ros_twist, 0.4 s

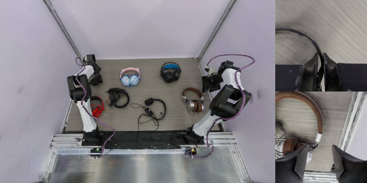R 318 -478 114, 26 3 -97, 8 -100 -1, 50. L 581 389 48, 64 28 -72, 60 -76 24, 8. Camera -117 14 855, 51 2 -86, -1 -100 -2

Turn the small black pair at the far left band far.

right_twist: {linear: {x: 0.000, y: 0.000, z: 0.000}, angular: {x: 0.00, y: 0.00, z: 0.00}}
right_gripper: {position: 0.049}
left_twist: {linear: {x: -0.034, y: 0.025, z: -0.007}, angular: {x: -0.05, y: -0.06, z: -1.65}}
left_gripper: {position: 0.000}
